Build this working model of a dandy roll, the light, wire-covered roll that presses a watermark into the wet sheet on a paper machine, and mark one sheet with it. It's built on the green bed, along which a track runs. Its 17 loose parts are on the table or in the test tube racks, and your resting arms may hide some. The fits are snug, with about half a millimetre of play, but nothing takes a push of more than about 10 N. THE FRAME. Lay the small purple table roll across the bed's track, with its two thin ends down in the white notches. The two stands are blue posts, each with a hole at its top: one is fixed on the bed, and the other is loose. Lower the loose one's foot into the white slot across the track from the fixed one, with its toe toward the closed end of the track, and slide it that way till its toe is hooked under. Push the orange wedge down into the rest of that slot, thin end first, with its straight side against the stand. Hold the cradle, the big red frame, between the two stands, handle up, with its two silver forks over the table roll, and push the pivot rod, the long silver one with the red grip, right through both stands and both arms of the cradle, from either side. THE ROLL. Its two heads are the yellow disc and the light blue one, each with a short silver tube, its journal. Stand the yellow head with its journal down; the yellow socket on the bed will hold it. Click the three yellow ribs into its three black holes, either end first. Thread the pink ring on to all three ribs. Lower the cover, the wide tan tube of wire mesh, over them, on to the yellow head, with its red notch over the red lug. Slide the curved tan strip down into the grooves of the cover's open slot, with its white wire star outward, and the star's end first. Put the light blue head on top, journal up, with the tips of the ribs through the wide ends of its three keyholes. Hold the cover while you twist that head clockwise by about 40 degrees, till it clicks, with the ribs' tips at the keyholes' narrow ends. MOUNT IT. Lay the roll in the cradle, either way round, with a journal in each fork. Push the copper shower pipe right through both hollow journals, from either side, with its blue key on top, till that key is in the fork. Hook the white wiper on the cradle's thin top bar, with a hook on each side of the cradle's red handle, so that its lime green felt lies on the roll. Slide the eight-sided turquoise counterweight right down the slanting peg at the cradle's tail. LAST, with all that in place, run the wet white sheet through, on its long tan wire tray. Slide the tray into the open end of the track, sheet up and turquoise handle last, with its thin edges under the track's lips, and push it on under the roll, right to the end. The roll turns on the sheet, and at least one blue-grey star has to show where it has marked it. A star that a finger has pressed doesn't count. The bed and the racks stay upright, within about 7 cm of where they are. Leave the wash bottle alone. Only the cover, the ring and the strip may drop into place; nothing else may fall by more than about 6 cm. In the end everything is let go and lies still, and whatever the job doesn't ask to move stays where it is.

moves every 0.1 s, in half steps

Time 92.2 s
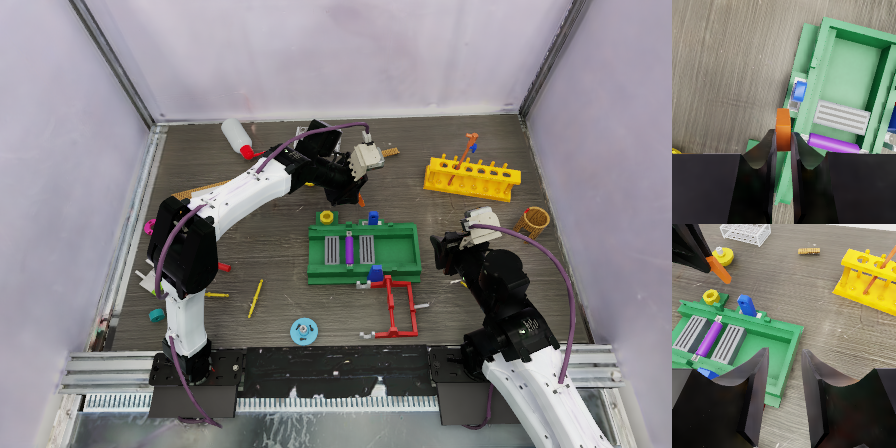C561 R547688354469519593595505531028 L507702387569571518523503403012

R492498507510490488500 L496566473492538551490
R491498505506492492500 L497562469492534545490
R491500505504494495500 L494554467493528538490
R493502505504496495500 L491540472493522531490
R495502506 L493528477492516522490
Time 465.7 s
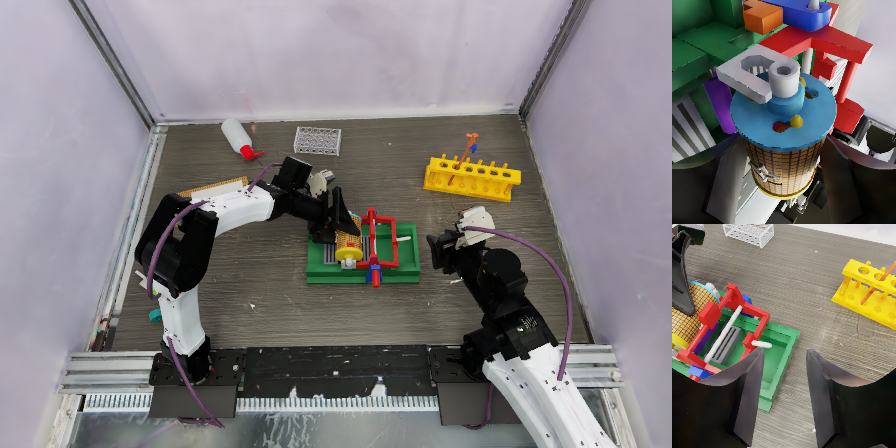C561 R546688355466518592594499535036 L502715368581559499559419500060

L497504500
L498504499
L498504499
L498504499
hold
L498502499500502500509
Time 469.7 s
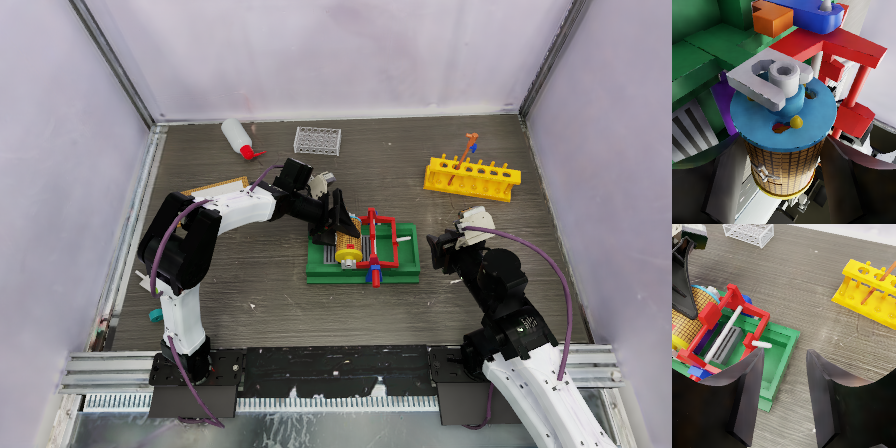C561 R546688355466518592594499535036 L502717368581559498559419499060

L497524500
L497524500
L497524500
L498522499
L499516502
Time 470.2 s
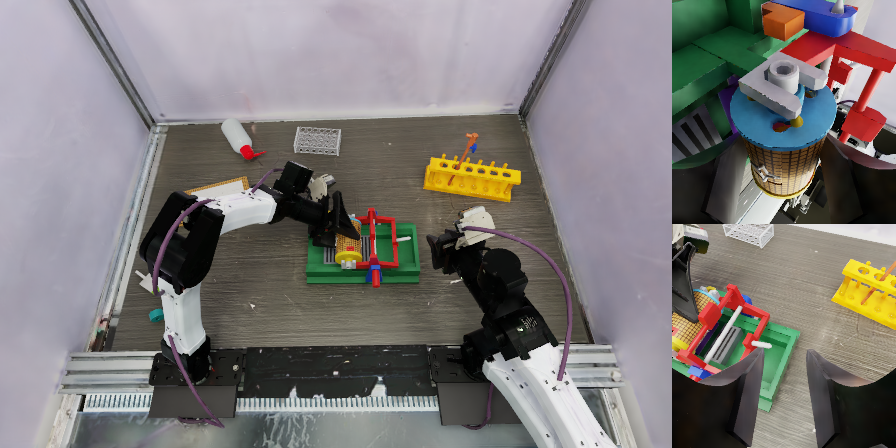C561 R546688355466518592594499535036 L502719368581559499559419499060

L499506502
hold
hold
hold
L499500502500498503522
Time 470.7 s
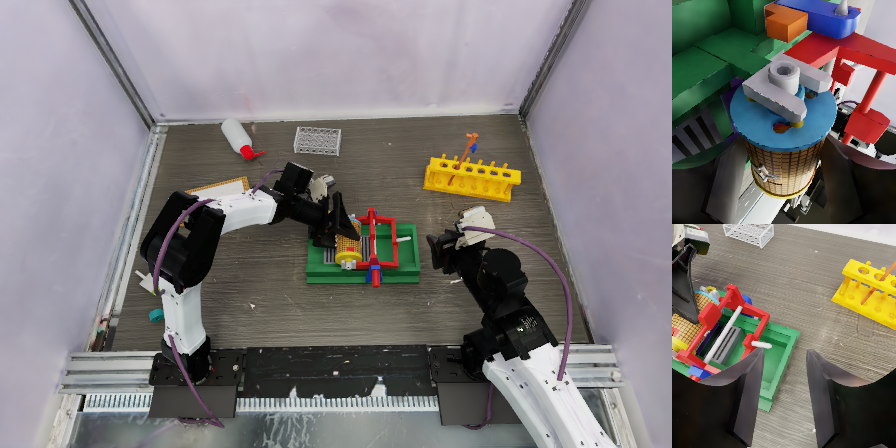C561 R546688355466518592594499535036 L502720368581559499559419499062

L500500500499498502522
L498500499499498502517
hold
hold
hold
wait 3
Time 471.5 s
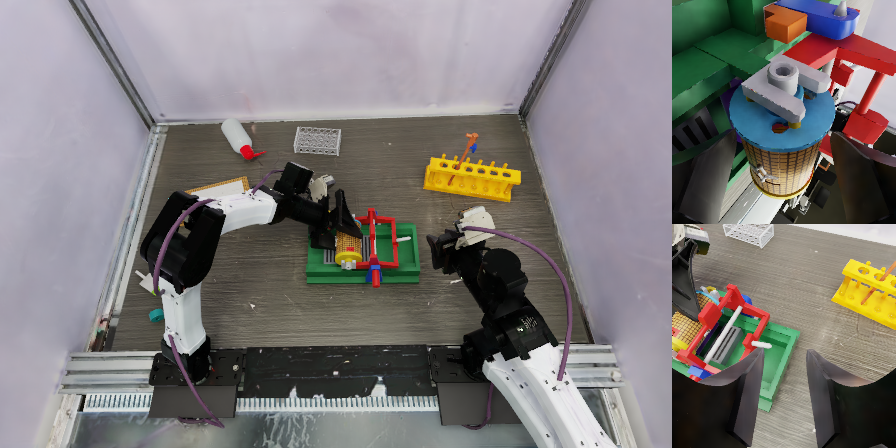C561 R546688355466518592594499535036 L502720368581559499559419500081

hold
hold
hold
hold
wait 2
R518498522499496502500 L487486500503500500500
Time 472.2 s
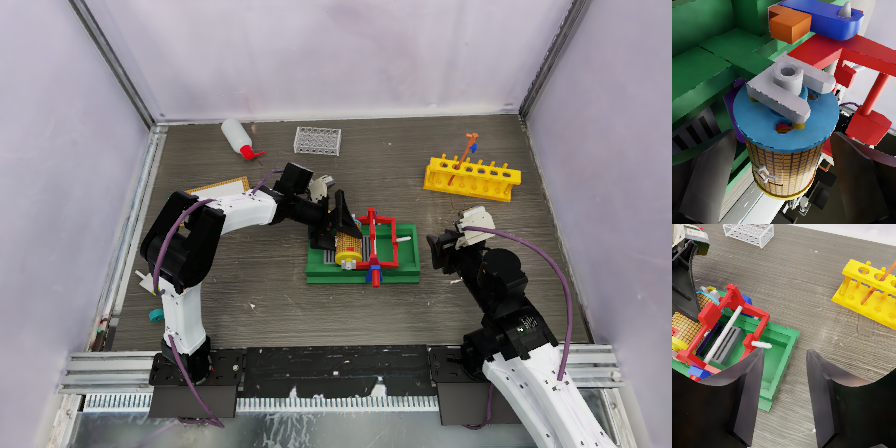C561 R546688355466518592594499535036 L502720368580559499559420500081

R537494546496494502500 L477474500504498498500
R551490562495490503500 L469464500508498496500
R540480566497480503500 L457454499513496497500
R518468564503466503500 L450450495514496499500
R515460561509464502500 L448454488513498503500
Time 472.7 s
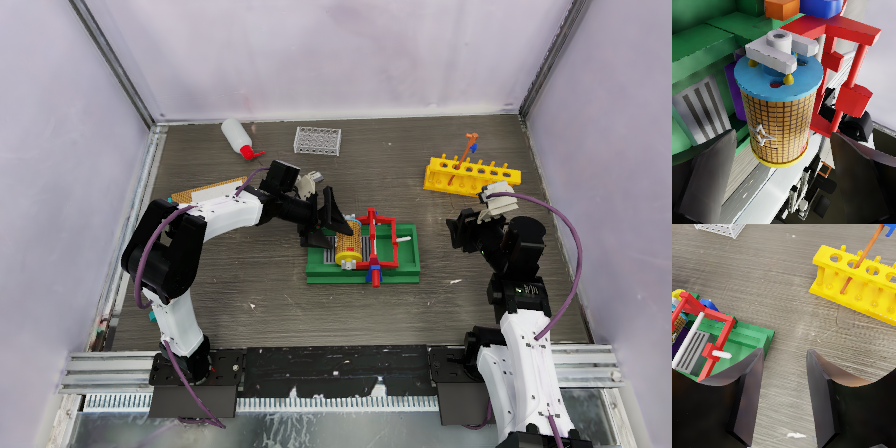C561 R559691367468527591595507531036 L495713367581559504559419500081

R522458564510468500500 L444468477515492510500
R531462566510472500500 L440484466519488515500
R532466565508474499500 L438498455519484521500
R537466566507476498500 L443504459521482522460
R538472567504478498500 L448508466525480523460
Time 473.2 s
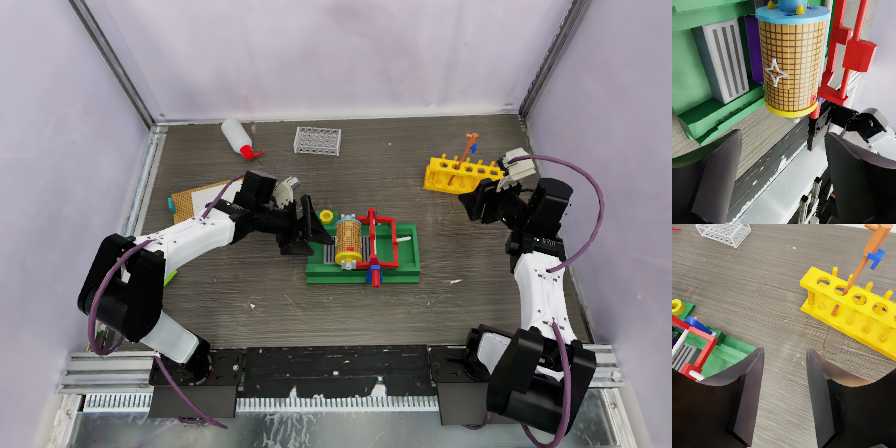C561 R567688381458529586591512540036 L484709359575564518565424497057

R538476564504478498500 L451514468522480523470
R540484566501480498500 L458518463521480525500
R541488564500480500500 L462516464522478523500
R539490560499482502500 L464518465521478525500
R537498559495482503500 L458522463521474525500
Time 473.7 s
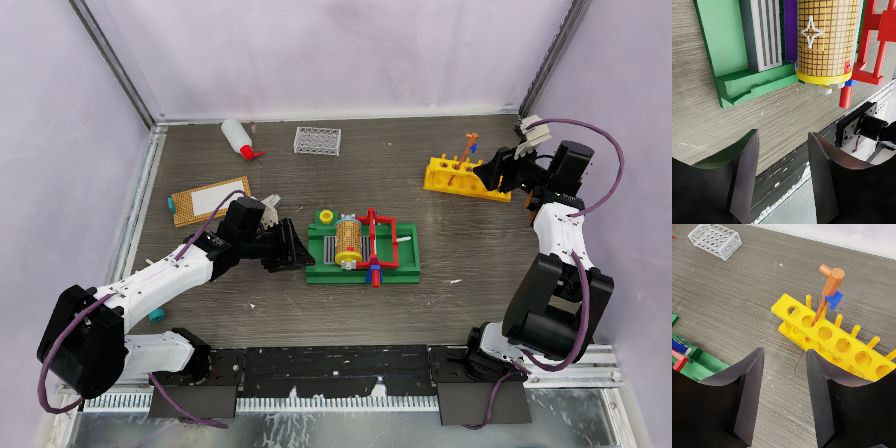C561 R577685397451529582587513547036 L476711350564569535575434494042

R533502555492484504500 L457522468521472525500
R528504551491484505500 L458524469518472525500
R520508539491486505500 L459524472517472524500
R511510524492488504500 L464524478515474523500
R504510514493490505500 L464526481514474521500
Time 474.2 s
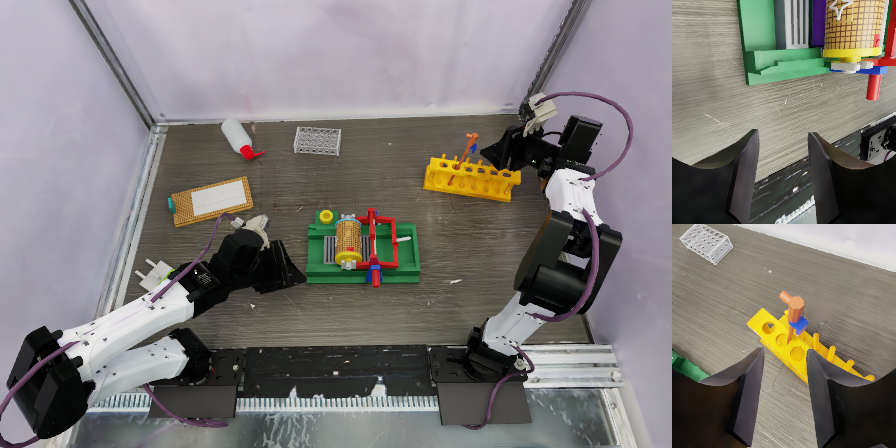C561 R583686410447531579585515551036 L470713341551570550582443495042

R502508507493492505500 L467524486512476520500
R501506506495492503500 L471518492509478518500
R499506504495492503500 L476514501507482513500
R495508503496492505500 L482512506504486511500
R493510502496494505500 L488512508501490508500
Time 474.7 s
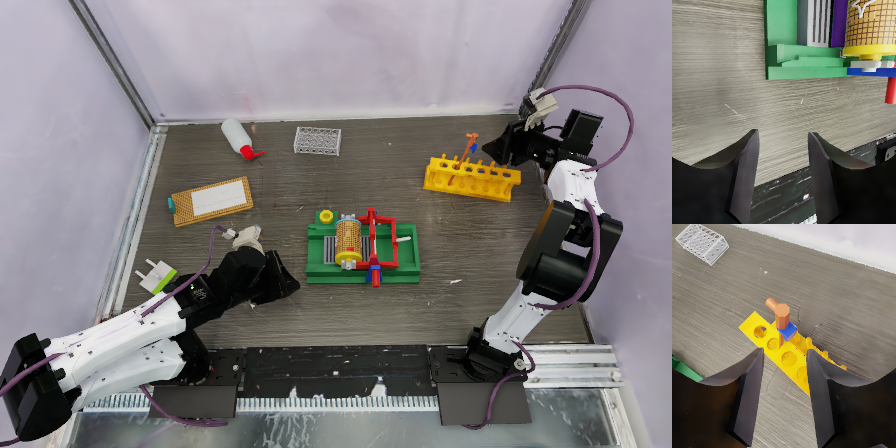C561 R584687413446532578584517552036 L466714339543570557586449499042

R492510504496494505500 L492510507499494507500
R491506505497494503500 L496510505501496506500
R491502505499494502500 L496508505501498506500
R490500500500494503500 L499508504
R491498495500494503500 L500506503
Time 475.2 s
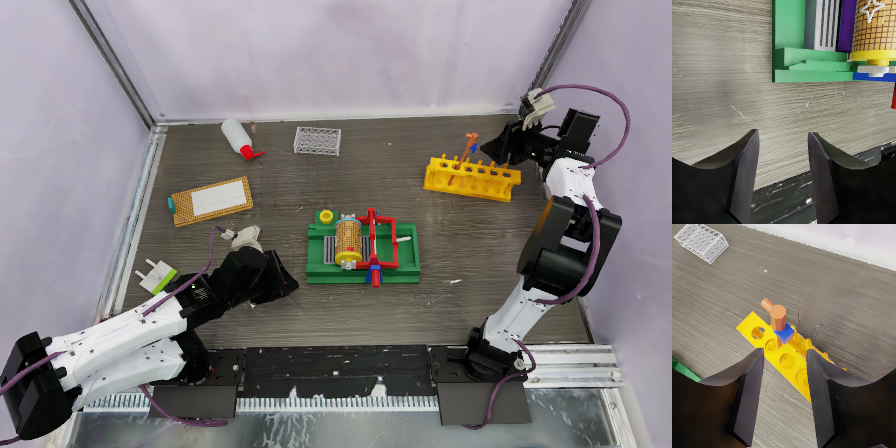C561 R584689415445533577584518552036 L465715339540571558587451501042

R492498494
R492498494
R492498494 L504496501
R494498495 L503496500
R494498495 L504496501
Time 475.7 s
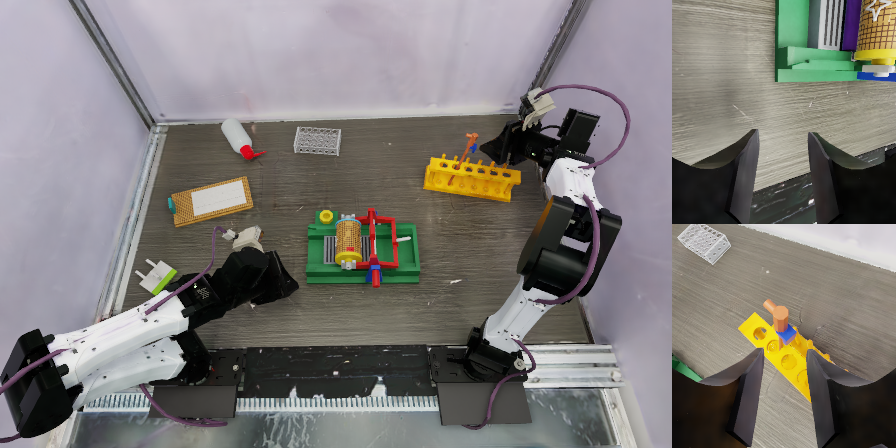C561 R584688414444532576583518553036 L465716339539572558588452501042

R497500495 L502496501
L502496501
L502496501
L502496501
L502496501
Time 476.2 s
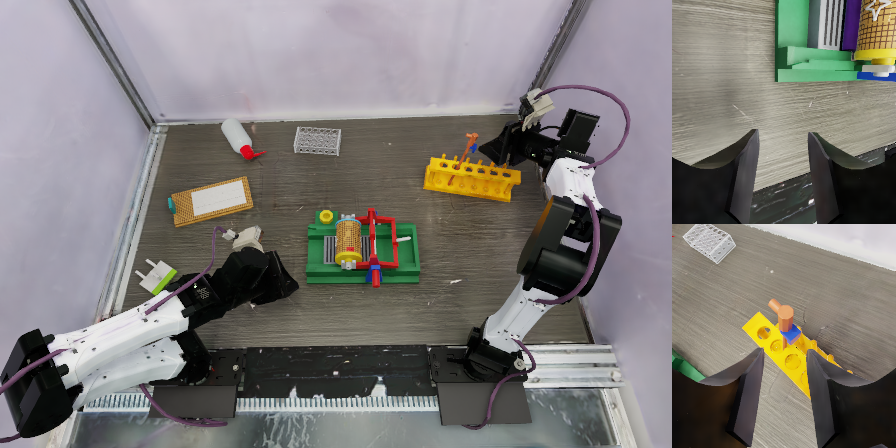C561 R583688414443532575582519554036 L465716339539572558588452501042

L502496501
L502496501
L502496501
L502496501
L502496501
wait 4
R492508509496502499500
R483514517493502497500
R477522525491504495500
R471530526488504496500
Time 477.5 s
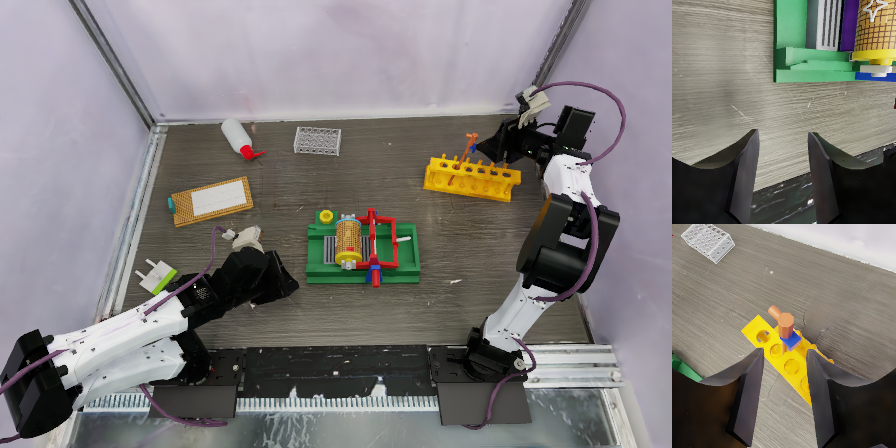C561 R581689416442533575582518555036 L465716339540571558587451500042

R478528518490506497500
R488522518491506498500
R492516519493506499500
R491514521496506499500
R490512515494506501500
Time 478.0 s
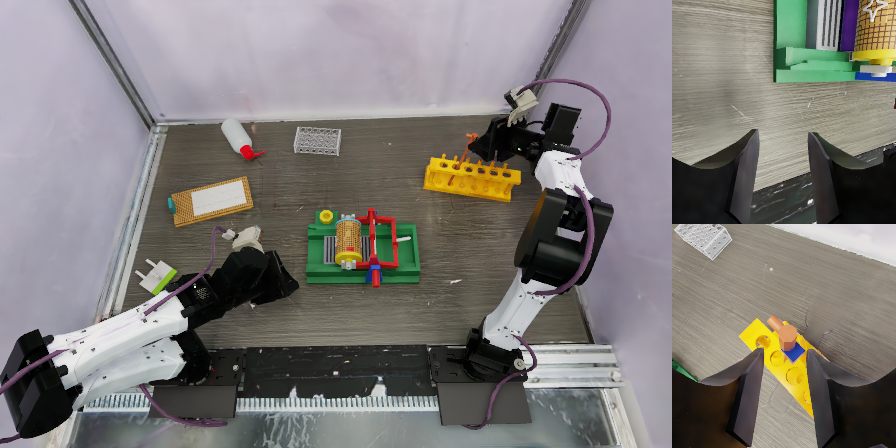C561 R578692419443537573582519554036 L465716339540571558587451500042

R489512514497506500500
R492508517
R491510521
R489512520
R493508518
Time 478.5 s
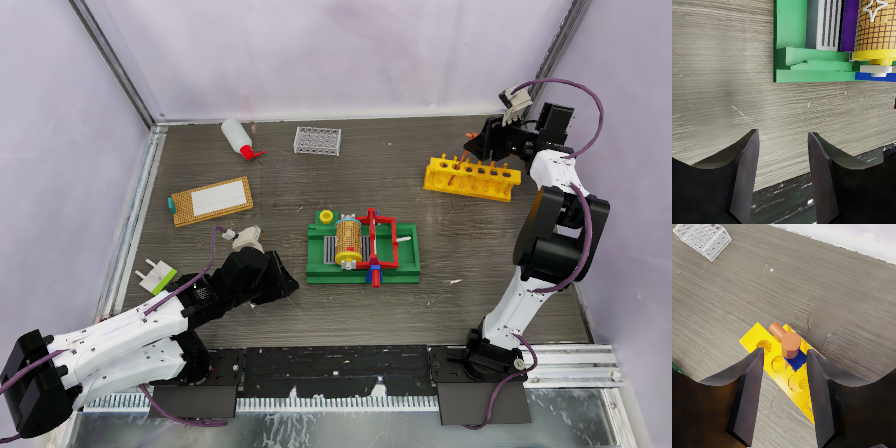C561 R576694421443537574582519554036 L465716339540571558587451500042

R497504513
R498504509
R498504509
R498504509
R499504507
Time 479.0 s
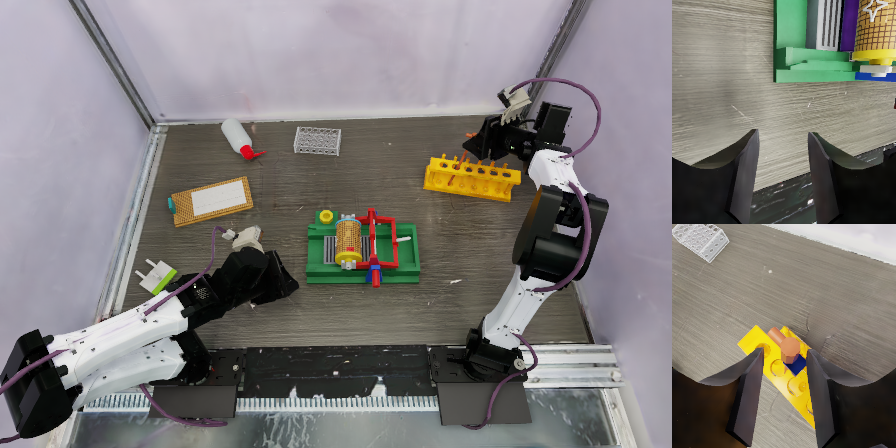C561 R576694422444537574583520553036 L465716339540571558587451500042

R499502504
hold
hold
hold
R498502499500498500464
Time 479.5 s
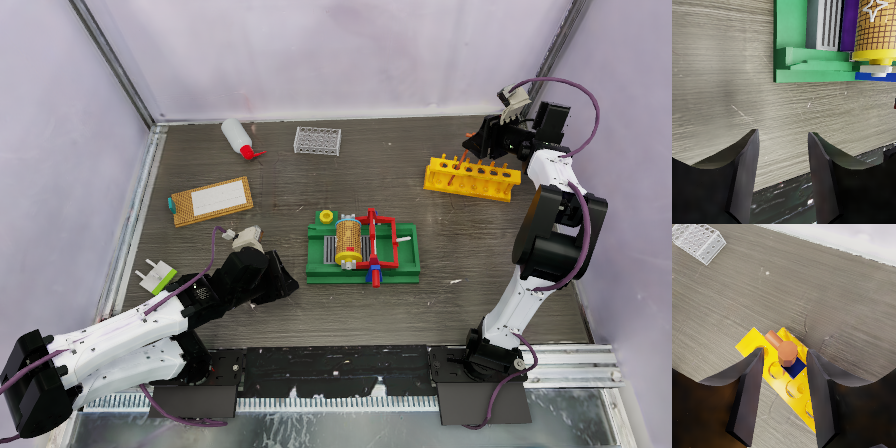C561 R576694422445537575583519552030 L465716339540571558587451500042

R498502499500498500464
R498502499500498500476
R498504496497498500487
R498504496497498500487
R498504496497498500487
R498504496
R498504496
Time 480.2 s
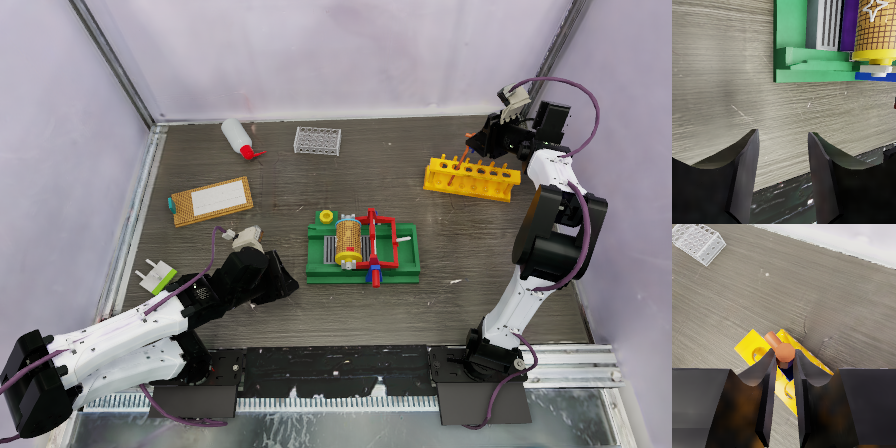C561 R576694423445537575583519552014 L465716339540571558587451500042

R498504496
R500504497
R500504497
R500504497
R500504497
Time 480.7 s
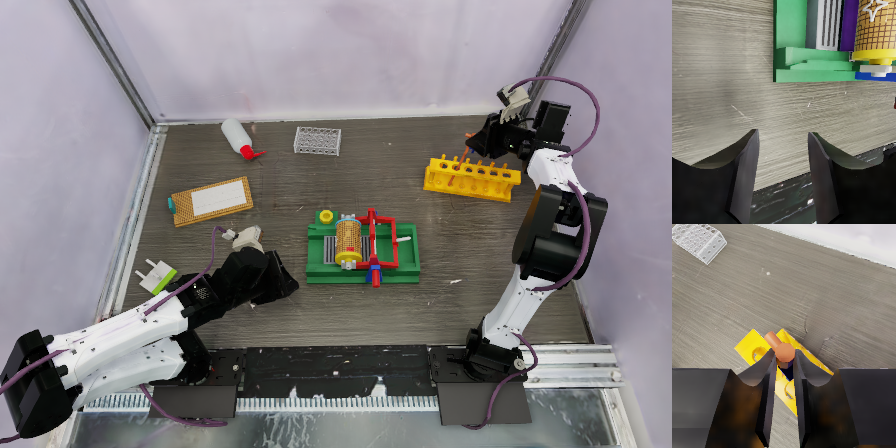C561 R576694422444537574583519553014 L465715339540571558587451500042

R500504497
R500504497
R500504497
R500504497
R500504497
R500504497
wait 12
R502476501500502500490
R505450504503502500490
R506424505506502499490
R511398509510502498490
R511374514517502495490
R513358519522500492490
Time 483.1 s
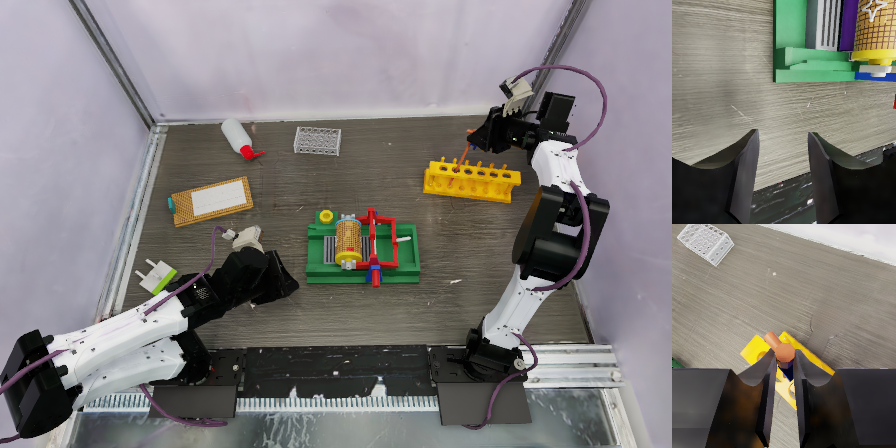C561 R576688422444539573583522552014 L465715339540571558587451500041

R512352517525500492490
R513352516525502492490
R500354484521494486490
R485356455519486480490
R471380428517478473490
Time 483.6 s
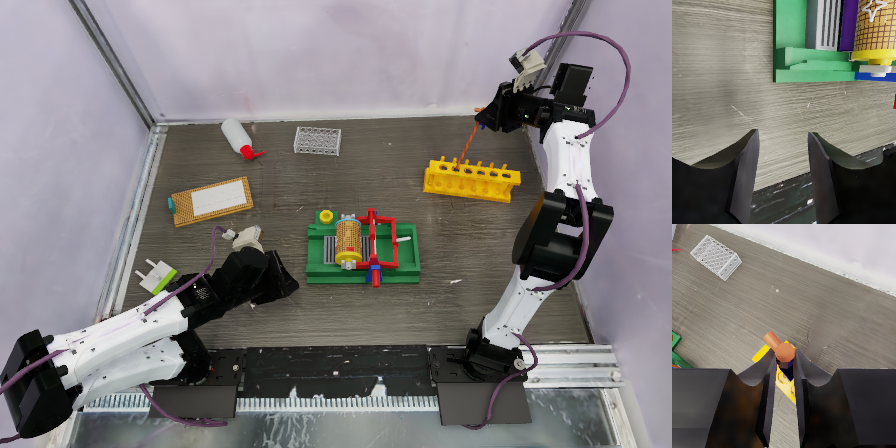C561 R576672421444540572582518554014 L465715339540571558587451500041

R458402409518474471490
R451420401520470470490
R447436403520468470490
R442456407520466470490
R442474409517466470490
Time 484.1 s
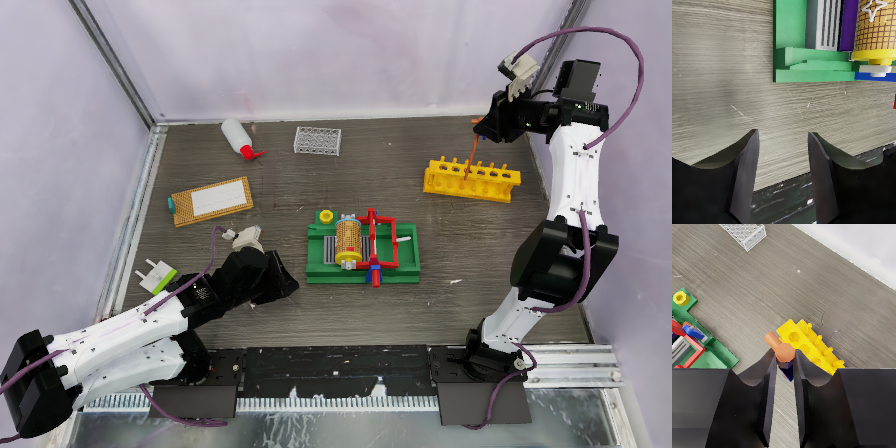C561 R569665405440547564575505566014 L465715339540571558587451500041

R445480412518466471490
R448480414520466470490
R455478419522468469490
R456482421524468468490
R456486421524470468490
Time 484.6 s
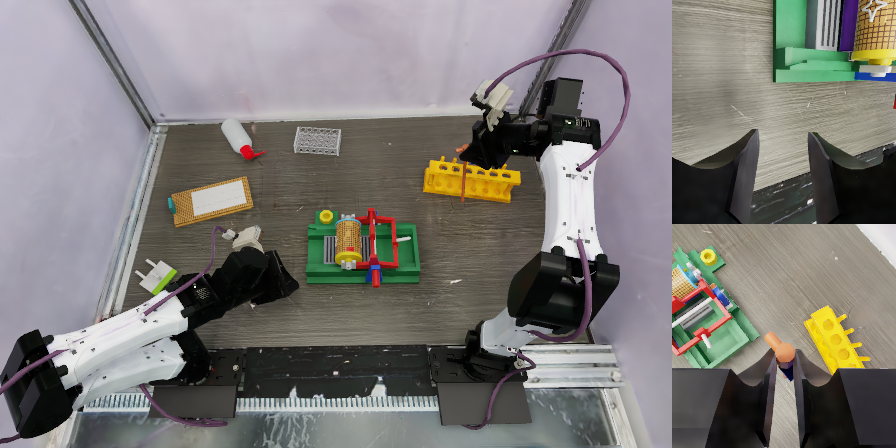C561 R559667388435554553560494580014 L465715339540571558587451500041

R461490427525472469490
R463492429525470469490
R464494430528470469490
R468494438525472472490
R465498435525472472490
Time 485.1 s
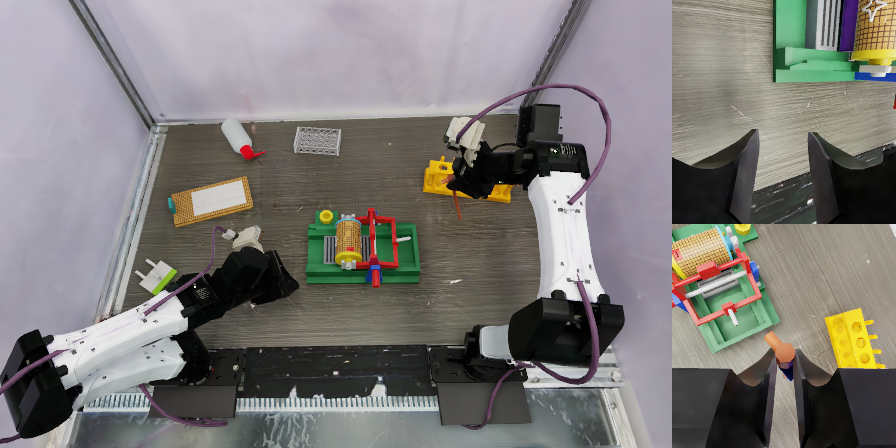C561 R551670373434561544542482589014 L465715339540571558587451500041

R465496435528472471490
R469498444527474473490
R470498442527474473490
R469500444530474473490
R472502452527476476490
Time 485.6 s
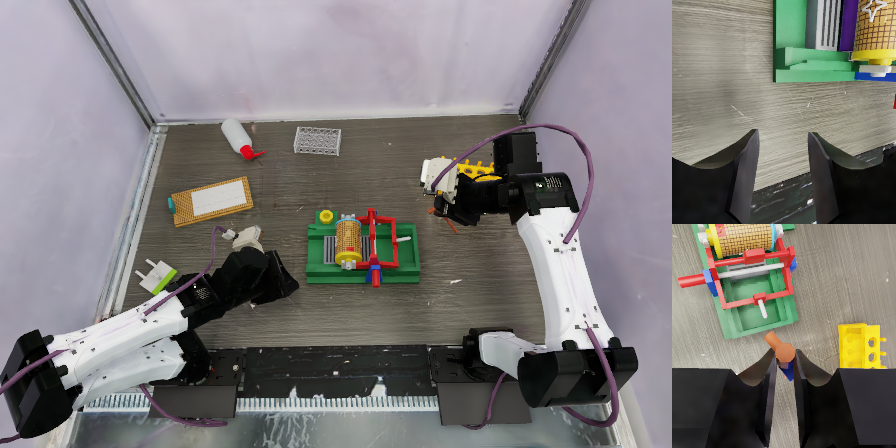C561 R543674358435567536521470593014 L465715339540571558587451500041

R472504449530476476490
R472500452532476477490
R475502461529478480490
R472498462534478481490
R469498465536478481490
